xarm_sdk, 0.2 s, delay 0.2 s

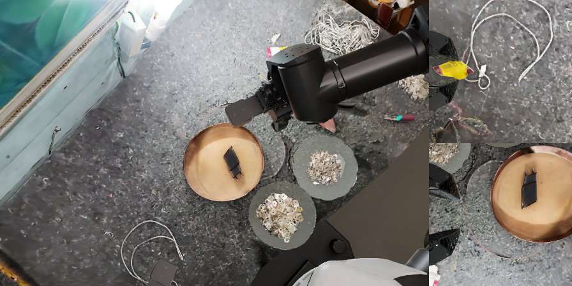R 367 -289 121, 0 0 -100, 94 -35 0, 45. L 264 253 61, 0 0 -100, -96 -29 0, 26. Camera 303 -12 1103, 12 -13 -98, -73 -69 0
right.set_servo_cartesian([366.6, -289.3, 120.6, -179.9, -0.2, 69.6])
right.set_gripper_position(412)
left.set_servo_cartesian([263.7, 253.1, 61.1, 179.9, 0.0, -73.4])
left.set_gripper_position(242)

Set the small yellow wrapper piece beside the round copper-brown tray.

right.set_servo_cartesian([366.5, -289.3, 120.7, -179.9, -0.2, 69.6])
right.set_gripper_position(409)
left.set_servo_cartesian([262.0, 228.3, 72.7, 180.1, 0.0, -79.2])
left.set_gripper_position(0)
